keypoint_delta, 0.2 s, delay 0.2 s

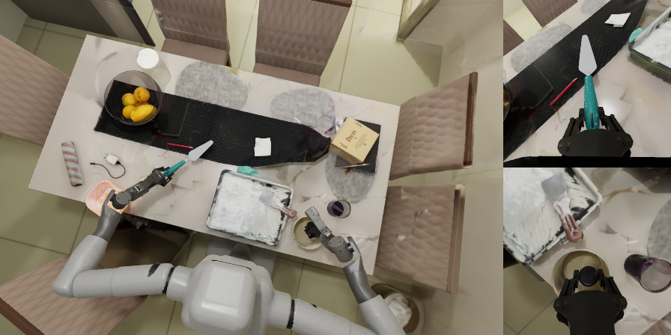R 267 1212 -63, -20 94 28, 82 0 57, 38. L -391 1237 185, 55 62 56, 59 18 -79, 29. Camera 1354, 0 99 16, 100 0 0

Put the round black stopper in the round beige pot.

R500500500532500522469500478 L490548467488487527518503478
